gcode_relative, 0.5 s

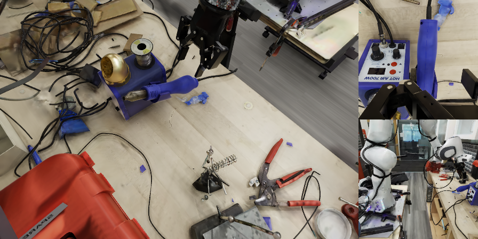R 610 127 156, 41 -2 -91, 7 100 1, 64. Camera 901 413 653, -30 -34 -89, -74 67 -1

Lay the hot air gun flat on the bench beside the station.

G91 G1 X-0.1 Y-0.8 Z-0.1 A-0.3 B-0.1 C-0.1 S63.9
